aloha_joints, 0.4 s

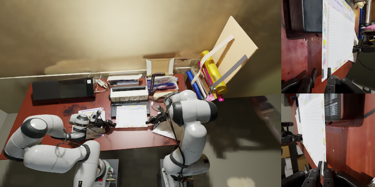R joints 4 21 -5 -143 72 114 -69, 363 -81 53, -14 86 -49, 0 -50 -87, 8. L joints -92 -40 123 -153 -33 141 56, 346 204 45, 6 -88 -48, 3 -48 88, 26. Camera -115 -10 1234, 55 -1 -83, -1 -100 1
[-1.613, -0.702, 2.143, -2.667, -0.573, 2.456, 0.980, 0.29, 0.067, 0.373, -0.081, -2.502, 1.257, 1.983, -1.208, 0.09]

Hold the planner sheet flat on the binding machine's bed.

[-1.625, -0.727, 2.137, -2.672, -0.582, 2.484, 0.969, 0.30, 0.073, 0.412, -0.067, -2.465, 1.284, 2.005, -1.233, 0.00]
